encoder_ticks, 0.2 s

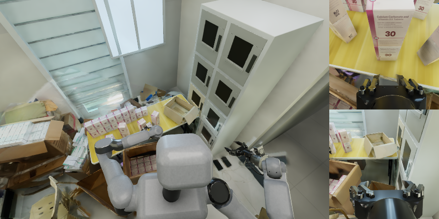R joints -132 51 110 122 49 -33 -53, 300 -445 264, 74 32 -60, 40 -92 0, 88. L joints -9 -60 60 -95 -135 -15 -87, 537 133 40, 39 27 -88, 57 -82 0, 41. Camera -119 21 1212, 63 -3 -77, -8 -100 -2
541,2628,3295,3437,2609,1667,1449,88,1943,1362,2735,964,512,1880,1061,41

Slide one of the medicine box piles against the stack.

541,2628,3295,3437,2609,1667,1449,88,1942,1366,2729,981,491,1903,1073,40
